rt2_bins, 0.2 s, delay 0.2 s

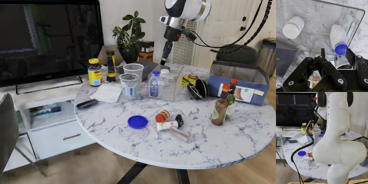R 729 -44 195, 19 15 -97, -62 78 0, 52. Camera 152 596 460, 69 -56 -46, -63 -77 1

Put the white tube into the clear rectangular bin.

0 99 163 127 121 135 144 105
